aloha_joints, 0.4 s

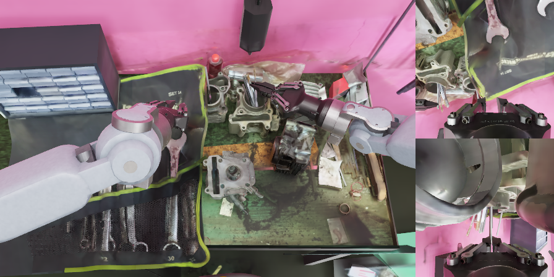R joints -152 -38 76 89 -95 -38 15, 576 -103 145, 57 81 -15, -82 58 0, 3. L joints -14 -37 50 -126 60 -29 64, 506 82 203, 65 -23 -72, 34 94 0, 20. Camera 114 51 918, 39 -3 -92, -9 -100 0
[-0.249, -0.642, 0.864, -2.192, 1.040, -0.506, 1.115, 0.19, -2.649, -0.659, 1.331, 1.547, -1.663, -0.658, 0.267, 0.03]

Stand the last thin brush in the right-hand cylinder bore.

[-0.249, -0.642, 0.864, -2.192, 1.040, -0.506, 1.115, 0.19, -2.648, -0.656, 1.335, 1.546, -1.661, -0.650, 0.271, 0.20]
